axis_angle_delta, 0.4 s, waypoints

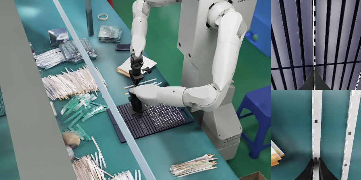R 388 -149 13, 0 0 -100, -1 100 0, 8. L 502 152 25, -12 0 -99, -99 5 12, 1. Camera 1083 1425 1556, -29 -67 -68, -92 40 0

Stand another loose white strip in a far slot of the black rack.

right rotation: 0.57 0.58 0.58 0.6; gripper: 0.2
left position: -0.4 0.2 -0.2; rotation: -0.02 -1.00 0.05 6.2; gripper: 0.0
